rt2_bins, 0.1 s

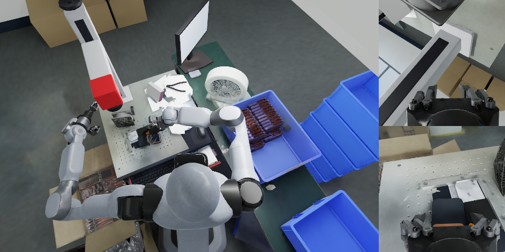R 434 275 29, -11 65 -75, 99 16 -1, 90. L 644 546 183, 93 -8 -35, -17 77 -61, 45. Camera -107 8 1214, 46 -2 -89, -6 -100 -1

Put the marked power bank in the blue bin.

0 128 129 126 128 128 128 0 128 128 128 128 128 128 129
